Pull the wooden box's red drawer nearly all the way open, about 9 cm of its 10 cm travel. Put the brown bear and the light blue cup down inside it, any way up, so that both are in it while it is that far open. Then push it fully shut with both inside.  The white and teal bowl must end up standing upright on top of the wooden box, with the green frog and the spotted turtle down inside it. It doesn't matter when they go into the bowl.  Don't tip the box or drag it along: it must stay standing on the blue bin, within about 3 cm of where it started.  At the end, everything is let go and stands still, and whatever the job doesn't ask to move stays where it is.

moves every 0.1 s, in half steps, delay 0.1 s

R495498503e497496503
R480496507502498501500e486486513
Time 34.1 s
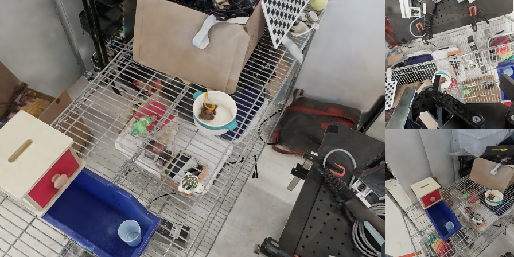C558 R557597301491597524428511431088e677544248

R454492517503498503500e470470527
R423488527505496503500e447450546
R389486535505494503500e418430567
R355488540505494503500e390414589
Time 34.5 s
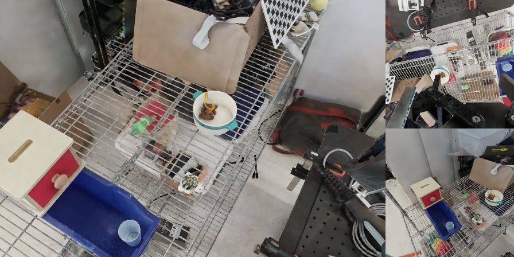C558 R550596304487595528429511430088e673540251

R325496545505492505500e360408606
R297510548502492507500e335410618
R277528547502490507500e312422626
R263550545500490506500e293440627
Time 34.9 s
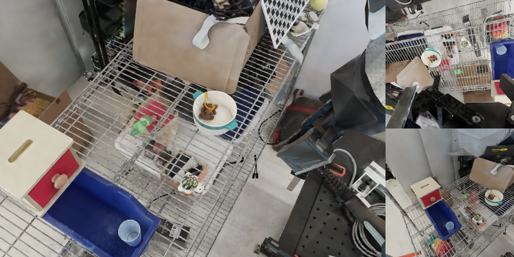C558 R527596311480593532433510427088e657531263

R254572539500488508500e279462626
R250594529499488510500e272488620
R254614522499486510500e270514611
R266630511497486510500e276538598
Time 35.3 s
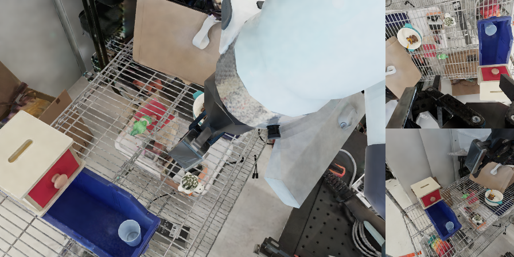C558 R494607315471591531438507422088e630527278

R282640503497486510500e286558582
R303646496499488510500e304574570
R325642489499488510500e324582557
R349634483497488510500e348586545
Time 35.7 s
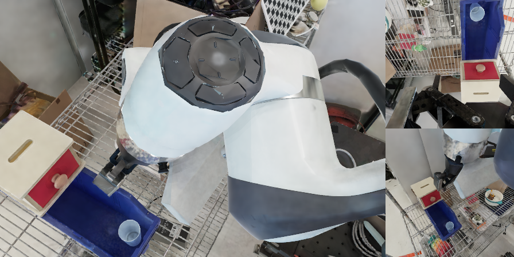C558 R468630315465590527444503417088e604533289

R373616481498490508500e373580533
R400590486500492508500e403570524
R425558493500496506500e432552515
R448526501e459534508
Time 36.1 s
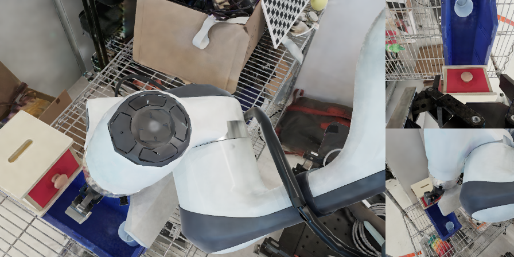C558 R455647311462589523449500414088e589542293

R464504505
R471492507
R478490507
R482494506
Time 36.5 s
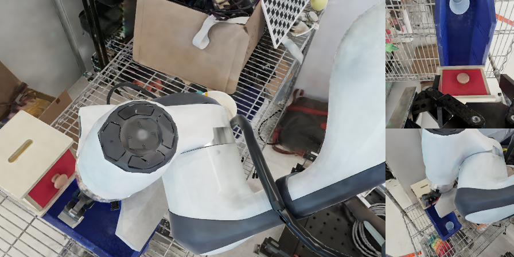C558 R453648311461589523449499414088e586544294

R484496506
R486500505
R489502503
R493504502
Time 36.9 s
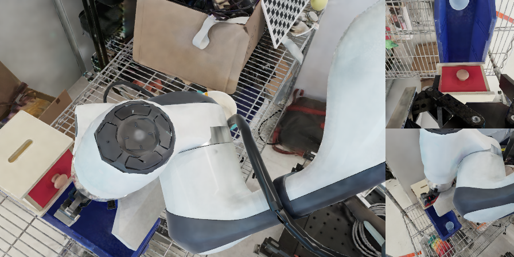C558 R451647311460588524449500414088e585545294

R496502501
hold
hold
hold
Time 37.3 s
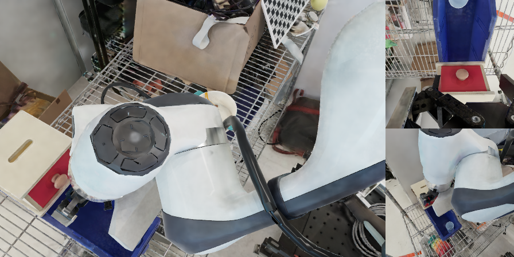C558 R450648311460588524448500414088e584545294

R504498499
R504500499
R504500499
R504500499
R504500499
R504500501
R487518511500500500491
R470534521500500500491
R451552528500500500484
R435564535500498500492
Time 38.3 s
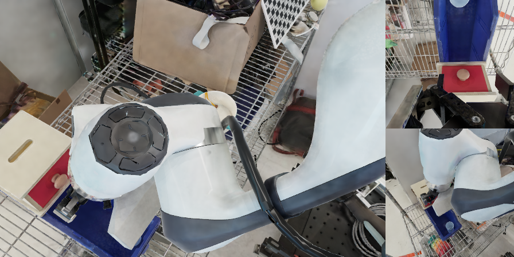C558 R449650313460589524448500415077e582548295

R424570536500498500484
R421570533500496500491
R433552526501496502492
R441544522501494502494
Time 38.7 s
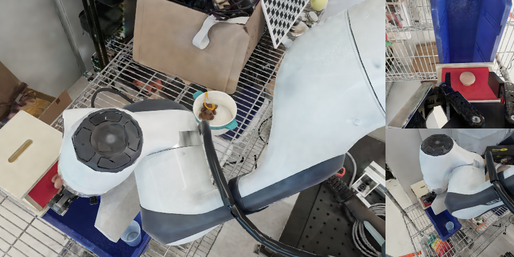C558 R441660318461589524447500415061e575556298

R447536519501494502493
R450530518501494502495
R456528519
R465520514
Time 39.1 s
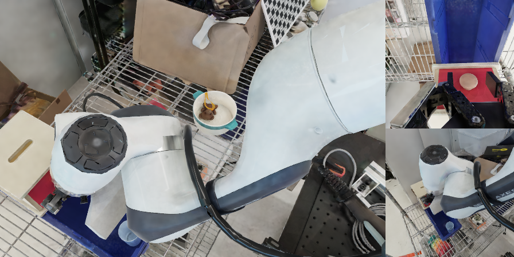C558 R436665320460589524448500415054e570563299

R470518511
R473514509
R475514510
R477516510
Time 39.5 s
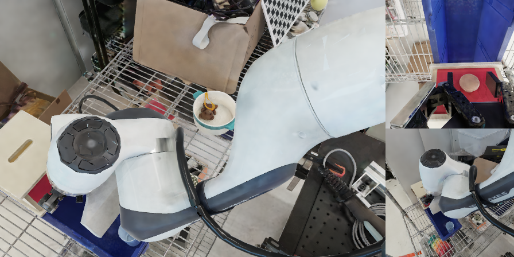C558 R433667321460588524448499415054e568566300

R479518511
R479518511
R481514509
R484508506
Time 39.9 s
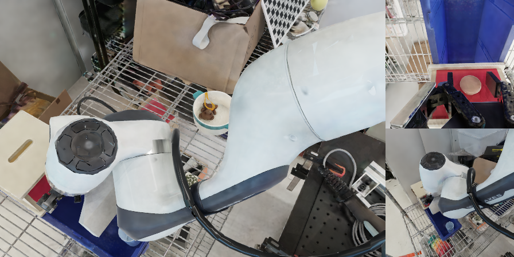C558 R432670322460588524448500415054e567568300

R486504505
R486502505
R488500505
R490500506
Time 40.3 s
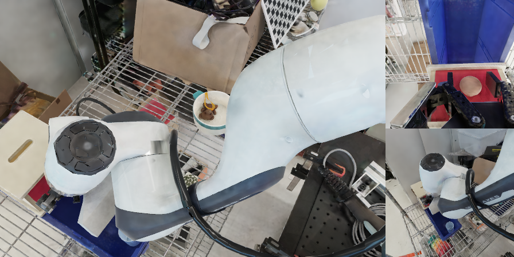C558 R431670322459588524448500414054e566570300

R493502504
R496502501
hold
hold
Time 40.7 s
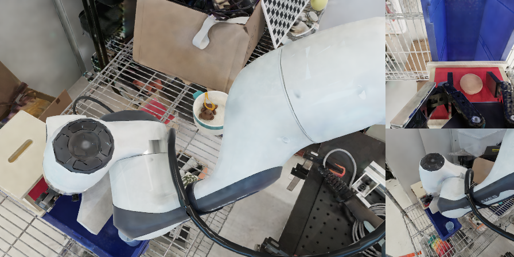C558 R430670323459588524450500414054e565571300

hold
hold
hold
hold
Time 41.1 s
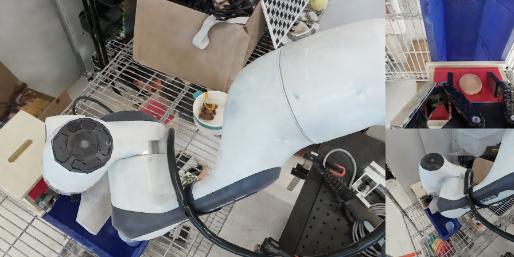C558 R430670323459588524450500414054e565571300

R502500501501500498460
R502500501501500498460
R500498500500500500460
R500498500500500500460
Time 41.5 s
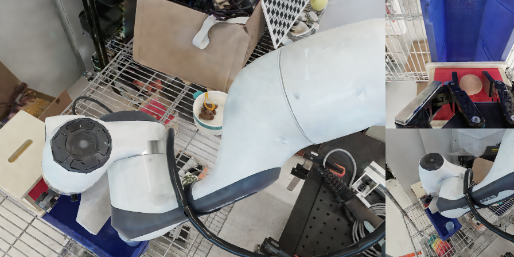C558 R430670323460588524449500414033e565571300

R500500500500500500467
R500500500500500500467
R500500500500500500467
hold
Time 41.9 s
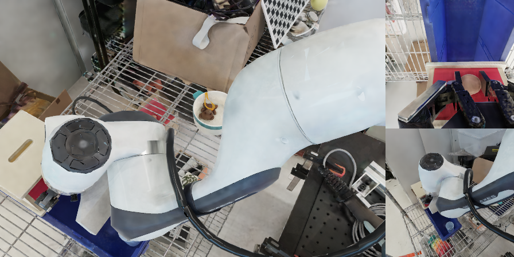C558 R430670323460588524450500414033e566570300

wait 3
R512500493
R527500484
R539500477
R551500470
R561500464
R568500462
R570500461
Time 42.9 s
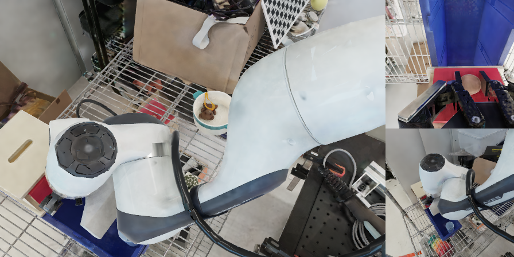C558 R435670320460589524449501414033e567566298

R572500461
R572500461
R575500460
R574500462
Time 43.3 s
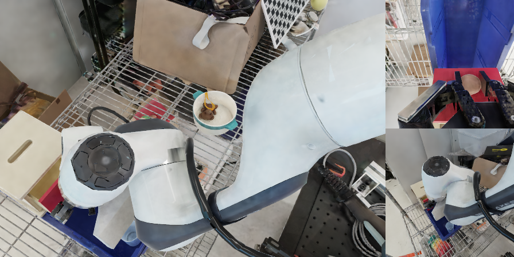C558 R441670316461589524449501414033e570561296

R574500462
R569500465
R564500467
R552500474
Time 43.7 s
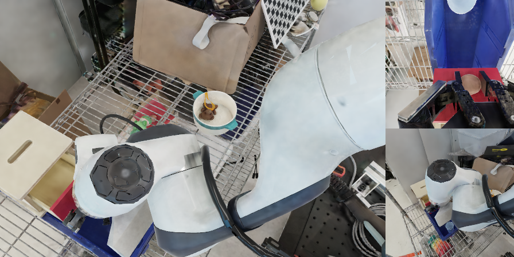C558 R447670312461589524449501414033e573557295

R542498482
R533498486
R528498489
R527498491
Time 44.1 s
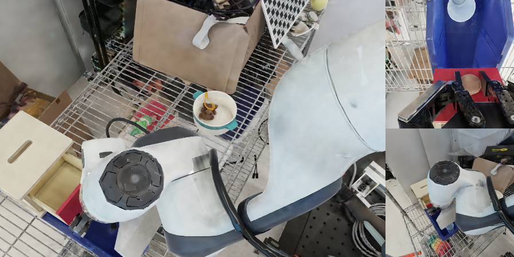C558 R448670311461589524449501414033e574555294

R525498490
R523498492499500502519
R519498492499500502519
R514498495499500502519
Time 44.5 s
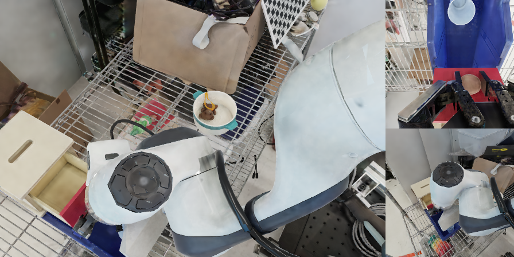C558 R450670310460588524449500414038e575554294

R506500500500500500513
hold
R497504503
R497504503
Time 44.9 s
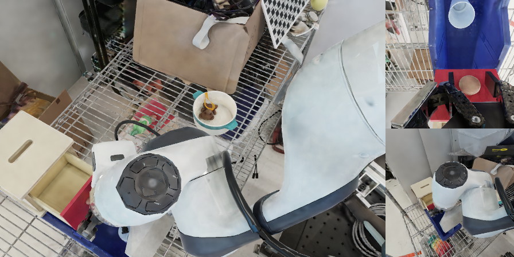C558 R452670310459588524450500414052e576552293

R496504501
R496504501
R496504501
R496504501
R496504501
R510490492
R524474486
R541458484
R558444484
R569436496
R578436504
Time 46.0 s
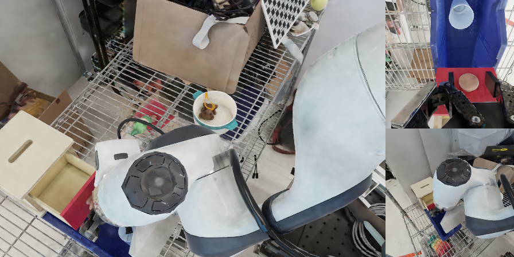C558 R456664309459588524450500414052e581548292

R564452507
R548470505
R533486498
R522496493
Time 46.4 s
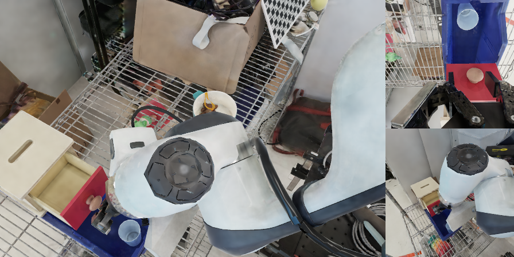C558 R461659311459588525449501414052e585544292

R516498494
R514496495
R511494497
R508492500
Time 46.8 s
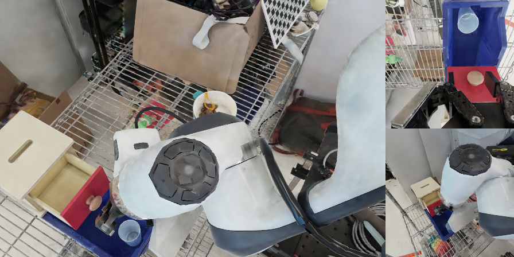C558 R463659310460588524449501414052e587543292

R504494499
hold
hold
hold
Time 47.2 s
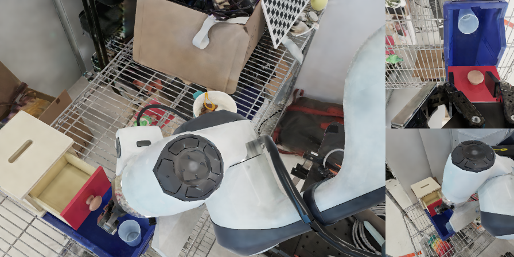C558 R463659310460588524449500414052e588542292

hold
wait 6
R502508517496506499500e497504505
R514520557490522499500e495508519
R535542619480544499500e494514540
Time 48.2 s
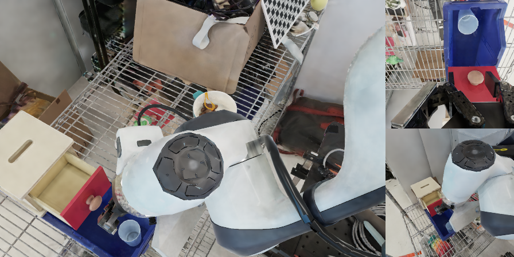C558 R464659311460589523447499415052e588542294

R563566684469568498500e493520564
R593586736463588500500e496528584
R573568678473568501500e495524565
R589574687470578504500e500528572
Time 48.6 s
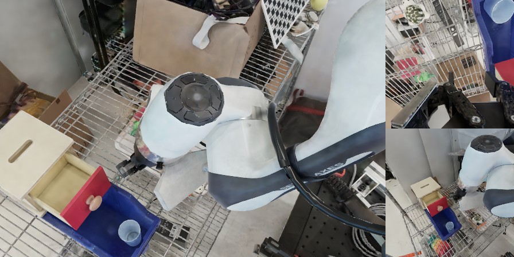C558 R476668342471593522420489441052e588544302

R611578691465592507500e506530578
R643588711460608510500e514532588
R609566661473580509500e511526569
R617566653477580510500e517528569
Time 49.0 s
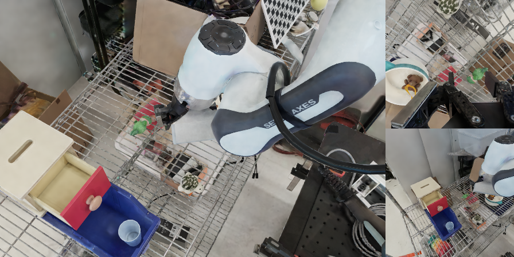C558 R496679372478596516403480486052e591548314

R613562629477578510500e517526562
R611558614479576511500e518524557
R586546589485558509500e515520543
R548528554494536507500e505514526
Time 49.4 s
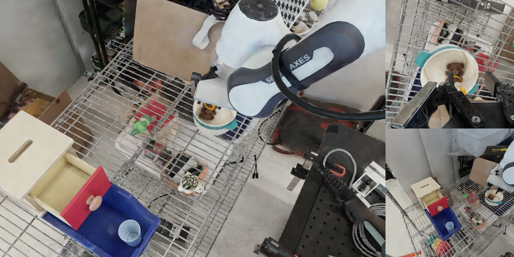C558 R515687390480597512405478522052e594550322

R513514522498520506500
R491506502501512504500
R486504496501508502500
R490504499501508502500
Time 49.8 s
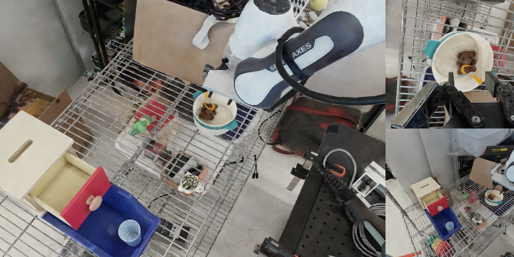C558 R517689392480597512407477528052e595551325

R491504502501506502500
R495504503
R497504503
R499504504
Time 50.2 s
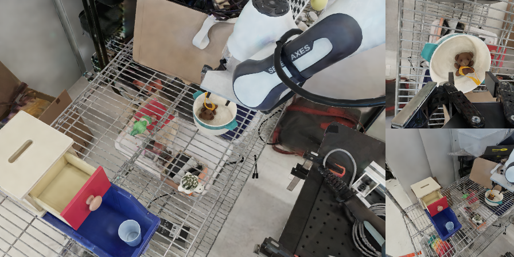C558 R516689392479597513408476531052e595552325

R501502504
hold
hold
hold
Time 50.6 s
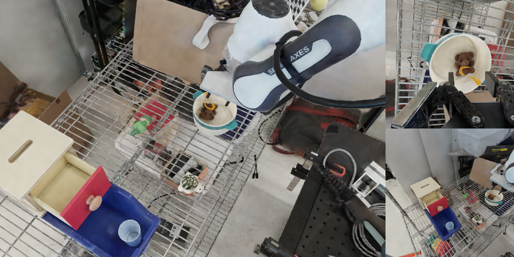C558 R516689392479597513408476531052e594552325

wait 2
R491526504498504499500
R483552508496506501500
R474578512495510503493
R468594519493510502493
